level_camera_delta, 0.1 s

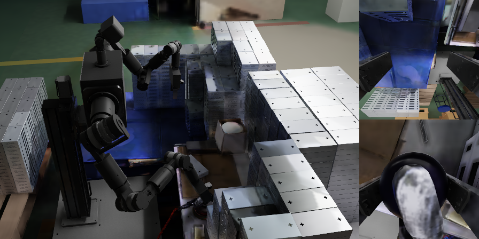R 125 1341 1290, 34 92 17, 43 0 -90, 73. L -35 1161 1976, -6 100 -2, 15 -1 -99, 86. Camera 1416, 0 56 83, 100 0 0

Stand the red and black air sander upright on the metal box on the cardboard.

R501498501500501500488 L500500500500500500500
